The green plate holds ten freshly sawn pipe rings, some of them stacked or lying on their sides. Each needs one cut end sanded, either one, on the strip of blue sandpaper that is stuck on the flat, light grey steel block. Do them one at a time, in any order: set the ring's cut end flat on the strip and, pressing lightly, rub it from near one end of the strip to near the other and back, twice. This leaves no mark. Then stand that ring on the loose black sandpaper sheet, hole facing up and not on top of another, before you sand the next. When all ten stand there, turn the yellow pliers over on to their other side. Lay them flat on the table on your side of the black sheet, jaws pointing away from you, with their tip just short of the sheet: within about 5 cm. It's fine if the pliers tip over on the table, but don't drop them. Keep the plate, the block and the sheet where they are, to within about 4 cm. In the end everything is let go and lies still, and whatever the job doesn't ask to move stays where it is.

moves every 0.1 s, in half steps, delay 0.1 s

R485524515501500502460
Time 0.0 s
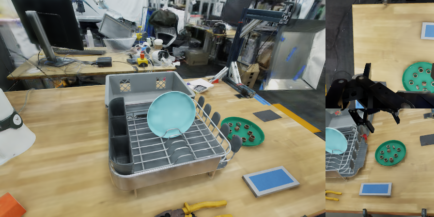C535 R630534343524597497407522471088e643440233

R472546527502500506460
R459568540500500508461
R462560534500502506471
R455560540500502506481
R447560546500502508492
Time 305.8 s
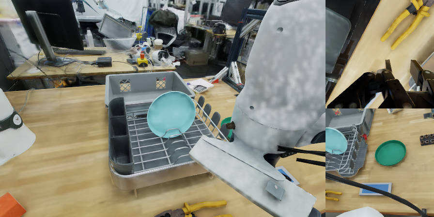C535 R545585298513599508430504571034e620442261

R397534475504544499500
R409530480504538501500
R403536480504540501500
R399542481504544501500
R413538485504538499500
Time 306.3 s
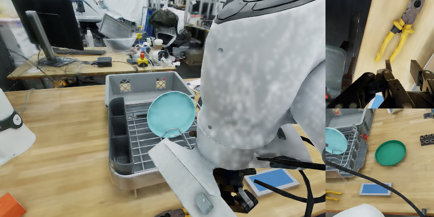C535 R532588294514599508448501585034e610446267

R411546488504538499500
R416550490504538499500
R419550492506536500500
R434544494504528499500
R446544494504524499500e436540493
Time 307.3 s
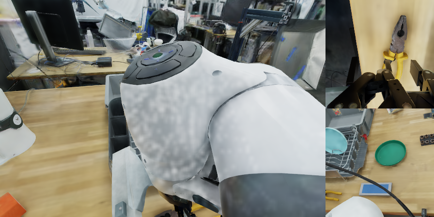C535 R518599291518598509477496597034e594456269

R465534493501514504500
R462534492502514506500
R462532492500512506500
R467526493500508506500
R469522494500506506500e473518485
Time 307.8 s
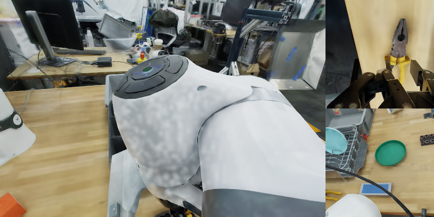C535 R516602291519598508483495598034e590458266

R472518497500506506500e477516486
R472518495500504506500
R471518494
R476516496
R485512498
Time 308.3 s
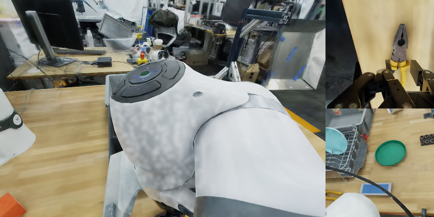C535 R514603290517598508486495599034e589459264

R492508502
R497502503
hold
R502496499
R501496498
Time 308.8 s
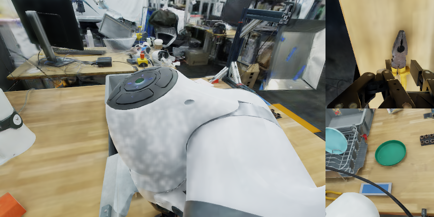C535 R512605291516598508486495599034e587460264

R503496497
R503496497
R503496497
R504496499
R504496499
R504496499
R504496499
R504496499
R504496499
R504496499
R504496499
R504498499
R506498498
R506500498
R504500499
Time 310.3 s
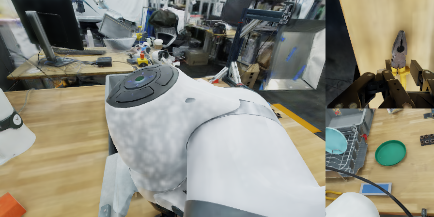C535 R512604290516598508485495599034e587460264

hold
hold
hold
R501514502500498494529
R499528504502498491529
R498540507503496487526
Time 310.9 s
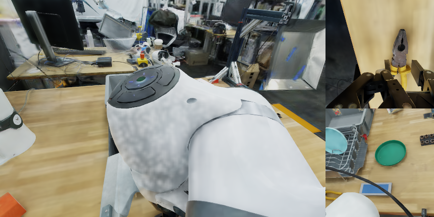C535 R513604290517598507485495599042e587460264

R492552508504494484516e445548476
R489562511503494487507e441554469
R484564511504496491500
R484560511505496495500
R483552513503496497500
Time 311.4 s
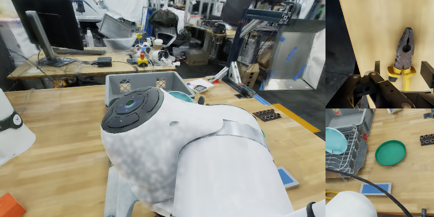C535 R515612290523597508483496599063e582464261

R482540516e463538471
R480536516e465536464
R479534514
R480536510504496501500
R482538511504498501500
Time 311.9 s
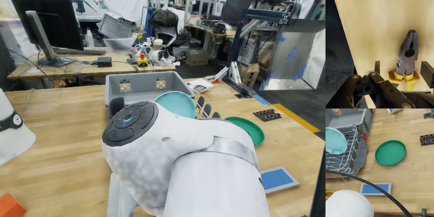C535 R516615290524597507483497599063e579467257

R483538513e469536469
R482532516e473532472
R480526516505496503500
R479522512507496502500
R479520514505496503500
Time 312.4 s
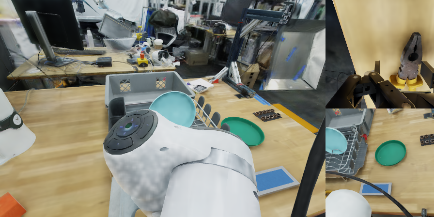C535 R516618290525597507484497599063e577469254

R481518514505498503500
R482518516
R485518513
R490514507
R492508502
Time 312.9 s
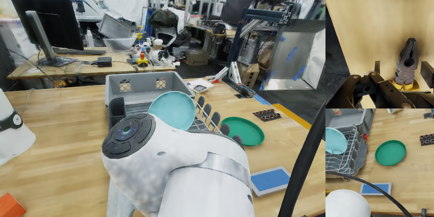C535 R514619292523597509483495598063e576471254

R496502501
hold
R502496499
R504496499
R504496499
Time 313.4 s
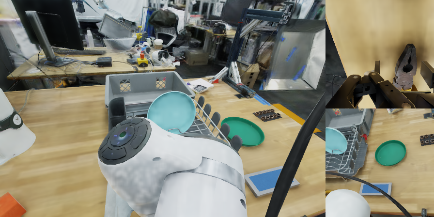C535 R513621292523597510483494598063e574472253

R503496497
R503496497
R503496497
R503496497
R503496497
R503496497
R503496497
R503496497
R503496497
R503496497
R506498498
R506498498499500498460
R504500499499500498460
R502500499500500500460
R502500499500500500460
R502500499500500500460
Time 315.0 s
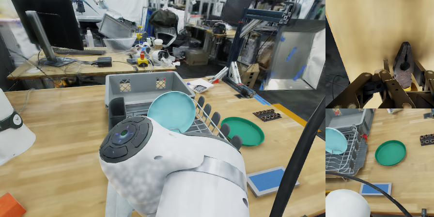C535 R513620292523597509483495598035e575472253

R502500499500500500469
R502500499500500500469
R502500499500500500469
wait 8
R501474496497498513490
R504446493496498524490
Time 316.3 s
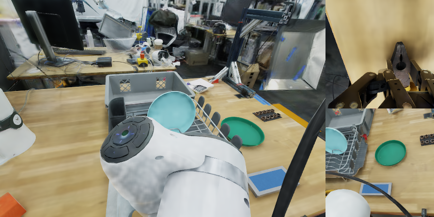C535 R514620292523597509483495598031e576470253

R522404490492498540490
R541368491489498549490
R563352488485490550490e662362523
R580348488484480546490e680368528
R585362484482470540490
